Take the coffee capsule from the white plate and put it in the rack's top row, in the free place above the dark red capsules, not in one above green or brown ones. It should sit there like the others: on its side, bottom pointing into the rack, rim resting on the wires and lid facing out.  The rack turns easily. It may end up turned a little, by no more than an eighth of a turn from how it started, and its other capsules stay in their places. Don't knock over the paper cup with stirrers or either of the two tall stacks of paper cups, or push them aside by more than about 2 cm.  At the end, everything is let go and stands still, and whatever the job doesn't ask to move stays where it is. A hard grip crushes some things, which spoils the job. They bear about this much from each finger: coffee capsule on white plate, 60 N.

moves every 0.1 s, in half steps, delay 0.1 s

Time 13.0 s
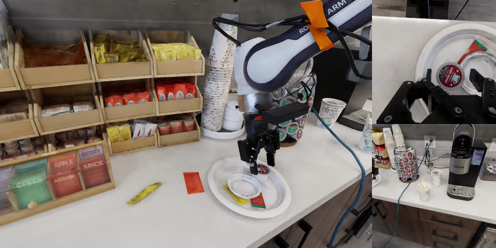C528 R558594355520592467415500448068e616466306

R500502502498500500460
R498502502498500500460
R498502500498500500460
R498502500498500500460
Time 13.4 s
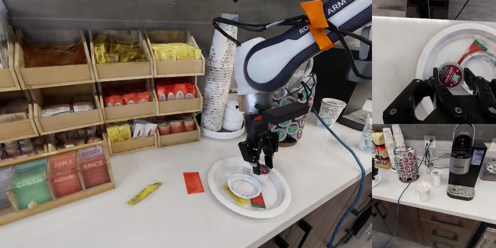C528 R558594355520592467414500448049e616466306

R498502500498500500460
hold
hold
hold
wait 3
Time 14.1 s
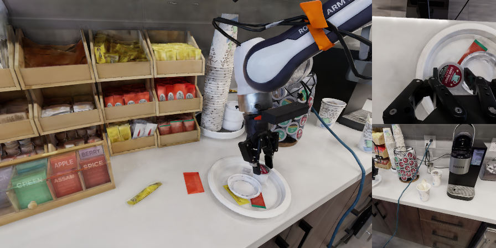C528 R558594355521592467414500448049e616466306

hold
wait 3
R500472500504498501490
R502444502508496501490
R513424508522490503490
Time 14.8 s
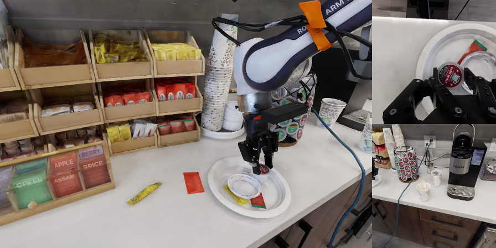C528 R558593355521592467415500448049e616465305

R525410509536484505490
R543404510547482508490
R558406504553480511490
R575408500555482513490
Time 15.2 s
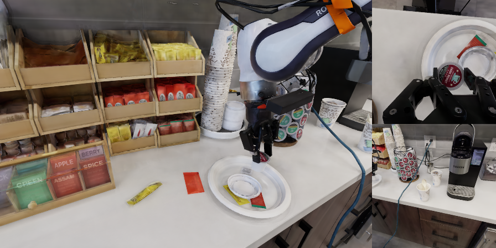C528 R558584359519596481418505443049e619458299

R587410499554484515490
R595412500554486517490
R599412499554488521490
R605414500553490525490
